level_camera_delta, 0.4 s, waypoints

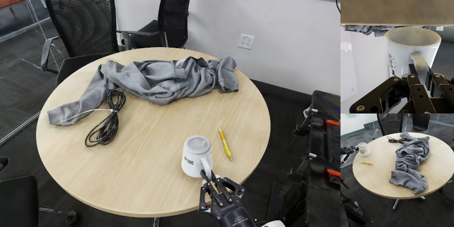R 98 536 303, -38 -3 92, -92 0 -38, 16. Camera 604, 0 71 71, 100 0 0

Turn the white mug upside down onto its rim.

R505507496513516503484
